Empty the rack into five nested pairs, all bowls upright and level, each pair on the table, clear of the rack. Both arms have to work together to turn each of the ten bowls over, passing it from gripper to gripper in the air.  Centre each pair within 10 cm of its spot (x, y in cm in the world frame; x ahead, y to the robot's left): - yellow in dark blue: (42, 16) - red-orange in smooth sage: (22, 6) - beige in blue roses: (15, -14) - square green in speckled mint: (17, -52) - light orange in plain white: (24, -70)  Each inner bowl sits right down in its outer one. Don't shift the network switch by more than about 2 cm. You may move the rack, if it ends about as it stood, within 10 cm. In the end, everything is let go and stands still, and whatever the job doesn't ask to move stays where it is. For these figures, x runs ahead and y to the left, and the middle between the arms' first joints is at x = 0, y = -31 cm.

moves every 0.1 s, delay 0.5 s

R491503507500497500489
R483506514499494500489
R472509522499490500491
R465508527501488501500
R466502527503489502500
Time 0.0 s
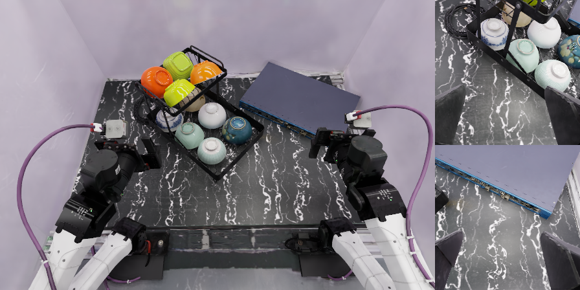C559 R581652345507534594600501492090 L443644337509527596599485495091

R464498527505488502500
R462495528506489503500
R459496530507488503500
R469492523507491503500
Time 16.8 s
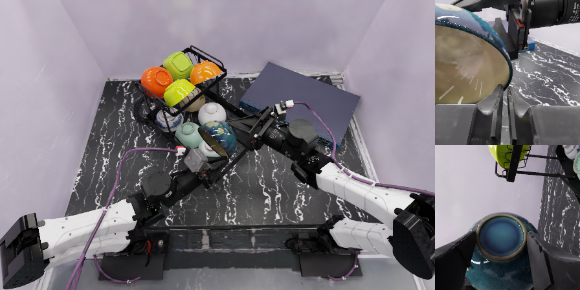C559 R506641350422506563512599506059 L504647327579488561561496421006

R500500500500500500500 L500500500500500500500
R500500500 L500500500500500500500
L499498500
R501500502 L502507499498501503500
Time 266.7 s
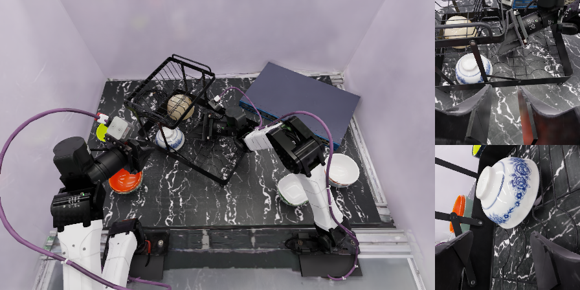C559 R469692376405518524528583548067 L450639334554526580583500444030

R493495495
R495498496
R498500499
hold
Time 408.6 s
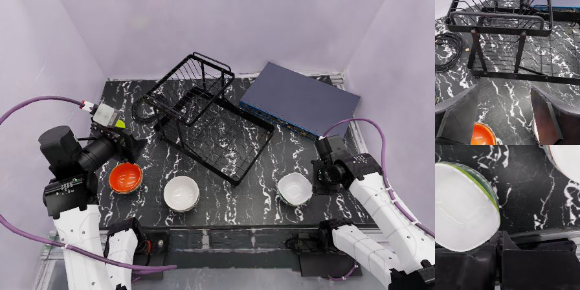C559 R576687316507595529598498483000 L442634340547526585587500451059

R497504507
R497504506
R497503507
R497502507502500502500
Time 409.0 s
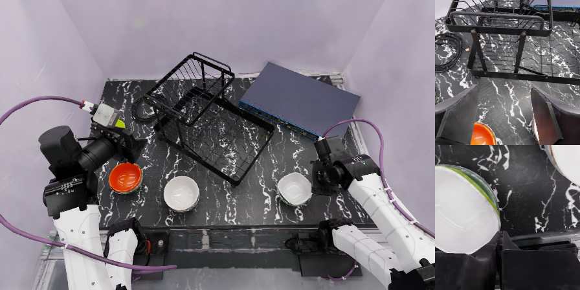C559 R576689316507595530598498483000 L442634340547526585587500451059

R496501507502500502500
R496500507502500502500
R496500507503500502500
R496500506502500502500
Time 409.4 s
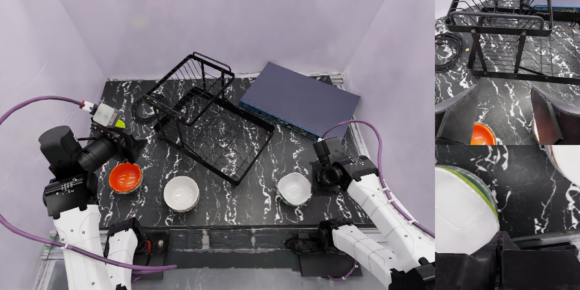C559 R577690316508595529598497483000 L442634340547526585587500451059

R497500505
R498501502
R498501501
hold
hold
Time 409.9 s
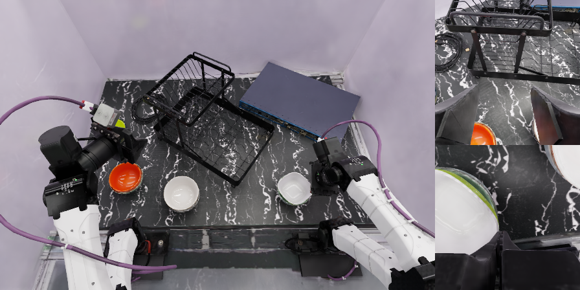C559 R576690317508595531598498483000 L442634340547526585587500451059

hold
hold
R500495499
R501490499
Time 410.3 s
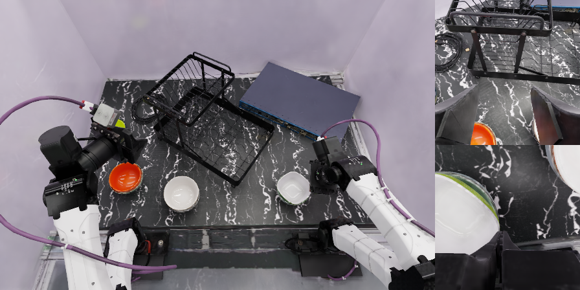C559 R576690318507595532598498483000 L442634340547526585587500451059

R501479499
R501468499
R502457501500500500525
R504453501499500499525
R504457499498500498540
R504461498497500497522
R504474495497499497516
R505484493497499497500
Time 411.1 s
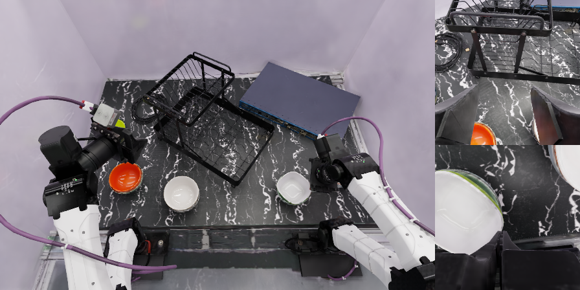C559 R575686319505594533599501483002 L442634340547526585587500451059

R505491492497499497500
R505492494498499497500
R504492496
R504491497
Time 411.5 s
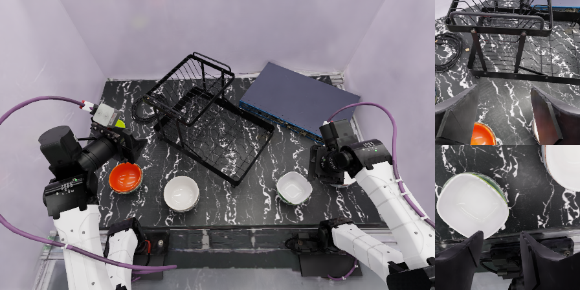C559 R574674322504594534598502482044 L442634340547526585587500451059

R504493498
R504496499
R504498499
R503499500
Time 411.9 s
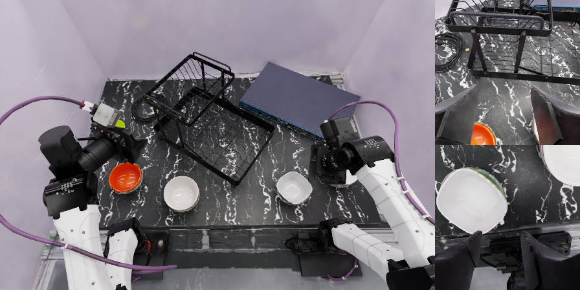C559 R574673321505595532598501482045 L442634340547526585587500451059

hold
hold
hold
hold
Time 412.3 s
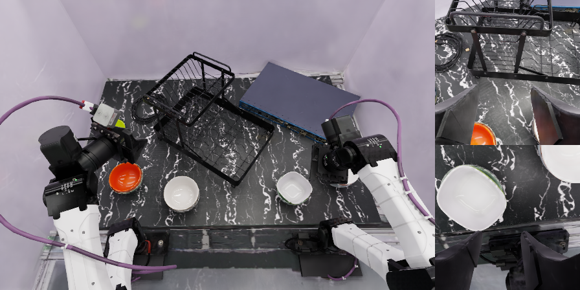C559 R575671320505595531598500483045 L442634340547526584587500451059

hold
hold
hold
hold
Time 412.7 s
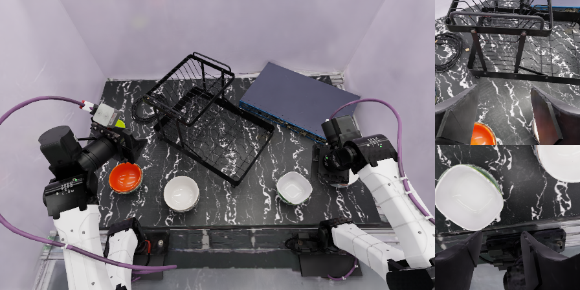C559 R575671320507595531599499483045 L442634340547526585587500451059

hold
hold
hold
hold
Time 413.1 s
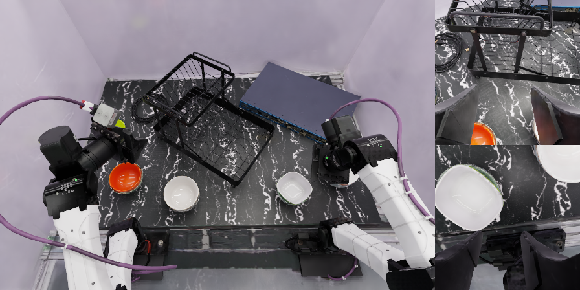C559 R576671320507595531599499483045 L442634340547526585587500452059

hold
hold
hold
hold
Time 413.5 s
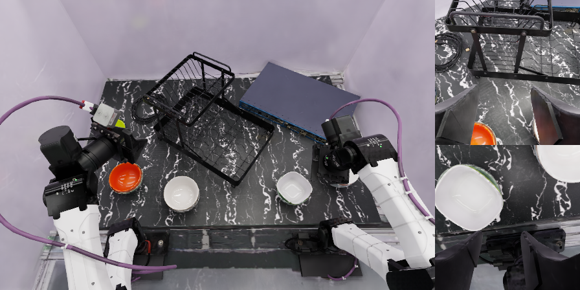C559 R576671320507595531599499483045 L442634340547526585587500452059

done
